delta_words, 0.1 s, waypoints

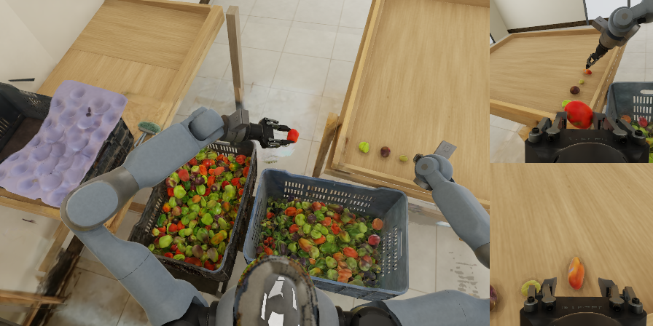R 605 1091 558, 40 78 48, 78 -1 -63, 60. L 79 839 544, 83 53 18, 6 24 -97, 36. Camera 1161, -7 88 48, 100 8 0

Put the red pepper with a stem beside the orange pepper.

R down 1 tipaway 0 open 1 L right 35 down 7 near 31 tipnear 1 cw 4 tipright 1 close 7
